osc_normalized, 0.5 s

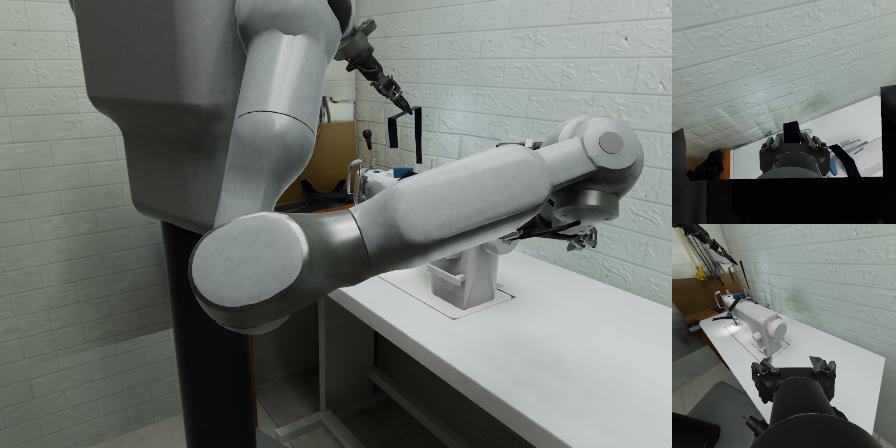R 292 -446 207, 74 33 -59, 40 -92 -1, 89. L 659 13 367, 57 -41 -71, -64 -76 -7, 40. Camera -482 -644 483, 75 58 -31, 61 -79 0

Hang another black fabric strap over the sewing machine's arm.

[0.000, 0.000, 0.000, 0.000, 0.000, 0.000, -1.00, -0.103, -0.321, 0.010, -0.006, -0.005, 0.032, 0.17]
